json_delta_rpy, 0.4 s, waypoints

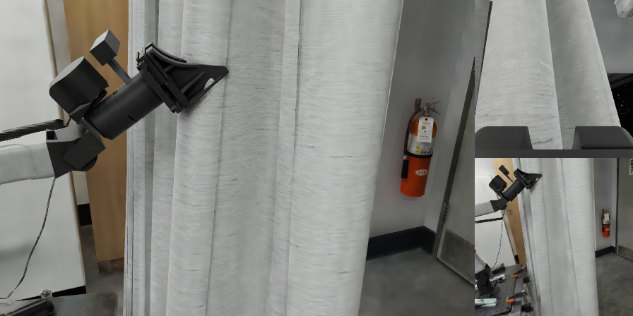R 414 50 575, 82 -2 57, 1 -100 -5, 9. Camera 321 -607 708, 17 91 -38, 98 -18 0

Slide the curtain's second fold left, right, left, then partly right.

{"arm": {"position": {"x": -9.9, "y": -42.9, "z": 4.0}, "rotation": {"roll": 5.3, "pitch": -1.4, "yaw": -7.0}, "grip": 0.00}}
